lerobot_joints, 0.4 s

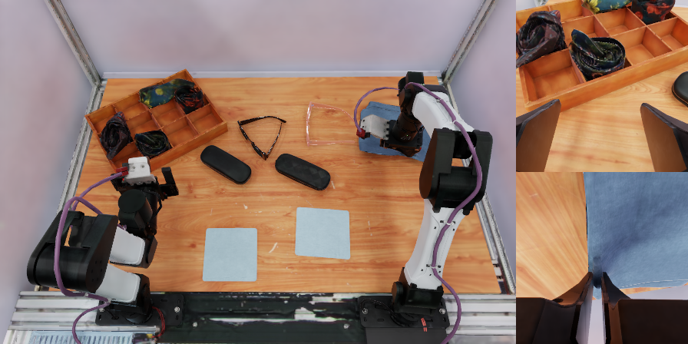R joints -5 121 95 -59 2 -85, 416 -380 54, 8 -3 -100, 98 -18 9, 9. L joints -7 84 3 75 -15 -1, 327 310 95, 98 14 -10, 15 -99 0, 88. Camera -175 7 959, 50 2 -86, 1 -100 -2
{"right_j1.pos": -4.8, "right_j2.pos": 120.7, "right_j3.pos": 95.0, "right_j4.pos": -58.7, "right_j5.pos": 1.6, "right_j6.pos": -84.7, "right_grip.pos": 11, "left_j1.pos": -6.7, "left_j2.pos": 83.7, "left_j3.pos": 3.2, "left_j4.pos": 75.1, "left_j5.pos": -14.7, "left_j6.pos": -1.0, "left_grip.pos": 100}

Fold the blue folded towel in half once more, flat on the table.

{"right_j1.pos": -6.5, "right_j2.pos": 105.7, "right_j3.pos": 83.9, "right_j4.pos": -62.2, "right_j5.pos": 1.4, "right_j6.pos": -89.7, "right_grip.pos": 0, "left_j1.pos": -6.7, "left_j2.pos": 83.7, "left_j3.pos": 3.2, "left_j4.pos": 75.1, "left_j5.pos": -14.7, "left_j6.pos": -1.0, "left_grip.pos": 100}
